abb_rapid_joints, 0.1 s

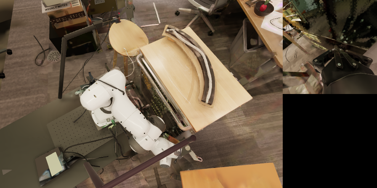R joints -75 98 10 -72 50 123 35, 338 -277 253, 60 64 -48, 57 -76 -30, 0. Camera -3 -391 1685, 19 34 -92, 87 -49 0
MoveAbsJ [-74.6,98.5,10.1,-72.4,49.7,122.5,35.1], vmax, fine, tool0;
g_MoveTo 0.0;

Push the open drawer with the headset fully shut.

MoveAbsJ [-74.4,99.5,11.4,-70.7,50.5,121.9,35.2], vmax, fine, tool0;
